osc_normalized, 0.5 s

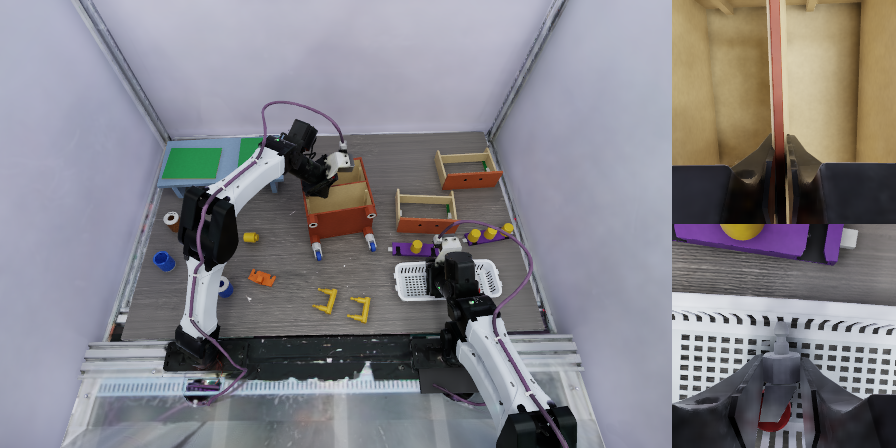R 193 -284 24, 71 7 -70, 10 -100 0, 24. L 421 7 112, 11 -62 -78, -99 -14 -3, 8. Camera -164 -24 929, 51 0 -86, -1 -100 -1

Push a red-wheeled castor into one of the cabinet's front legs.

[-0.015, 0.035, 0.380, 0.052, 0.037, -0.030, 1.00, 0.000, 0.000, 0.000, 0.000, 0.000, 0.000, 1.00]
